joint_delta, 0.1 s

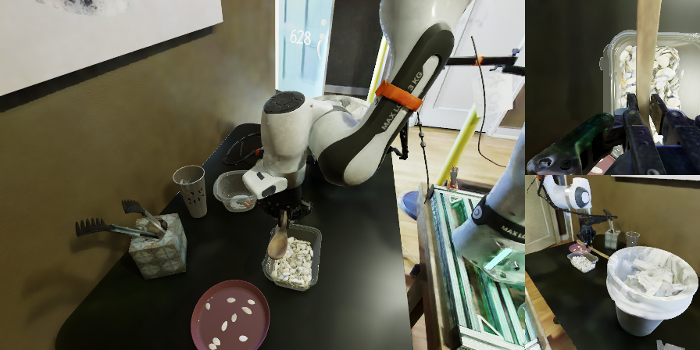R joints -4 17 20 -135 -23 149 -63, 484 134 148, 2 -11 -99, -99 -13 0, 19. Camera 352 564 655, 32 -72 -61, -93 -38 -3

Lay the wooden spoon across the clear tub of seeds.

R543488506483472521569482
